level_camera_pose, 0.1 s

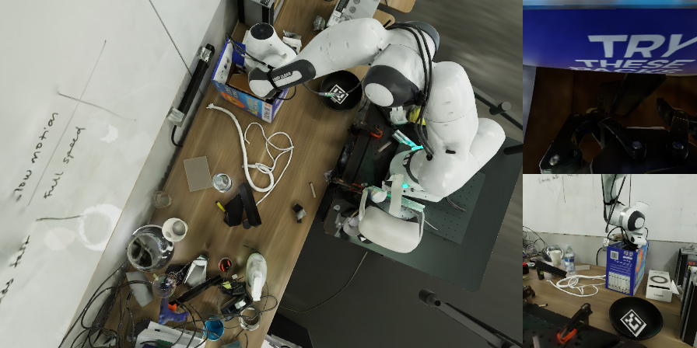R -35 1312 418, -11 96 -24, -91 0 42, 78. Camera 1407, 0 100 8, 100 0 0
R491828355489596476409500542078

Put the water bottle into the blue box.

R491827354489596476409500542078
